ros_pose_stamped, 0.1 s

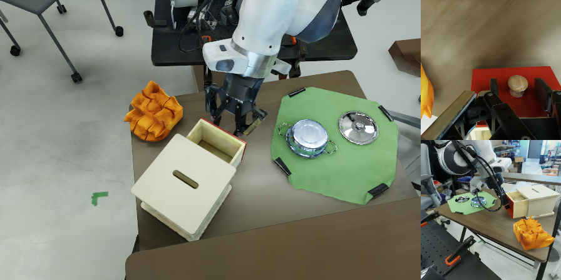R 602 -77 62, 33 -22 -92, 57 82 1, 49. Camera 924 -115 642, -46 1 -89, 0 100 1
pose: {position: {x: 0.6022, y: -0.0774, z: 0.0616}, orientation: {x: 0.293, y: 0.935, z: -0.056, w: 0.191}}
gripper: {position: 0.0487}

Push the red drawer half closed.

pose: {position: {x: 0.6131, y: -0.0839, z: 0.0579}, orientation: {x: 0.280, y: 0.941, z: -0.054, w: 0.182}}
